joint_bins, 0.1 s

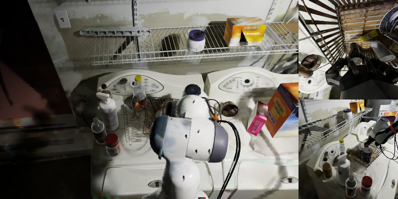R joints 1 2 -19 -142 -1 166 0, 541 -180 68, 37 -14 -92, 30 96 -2, 41. Camera -237 114 1102, 65 -6 -76, -9 -100 1

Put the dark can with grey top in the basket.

128 128 128 128 127 127 129 3
